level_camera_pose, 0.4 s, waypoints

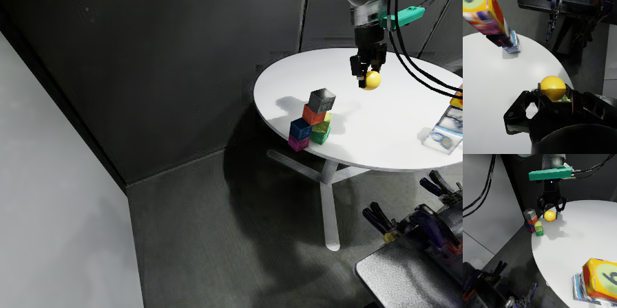R 409 383 658, 21 92 -32, -83 0 -56, 61. Camera 605, -6 72 69, 100 8 0
R602596414521592468417500444061

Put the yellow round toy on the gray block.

R559580413521592468417500445021
